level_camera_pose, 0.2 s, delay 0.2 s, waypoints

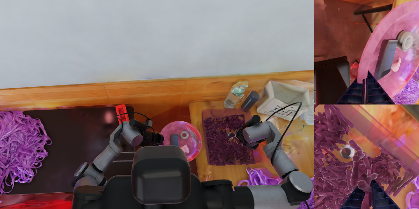R 466 1232 333, 12 98 15, 69 2 -72, 12. L 30 1249 329, 56 83 8, 82 -56 11, 4. Camera 1331, 0 91 42, 100 0 0
R616808333512598515569502428012 L508812332556583508582444511004

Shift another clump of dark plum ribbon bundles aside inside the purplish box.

R616811326504599510573504431000 L507813332556583508582444511000
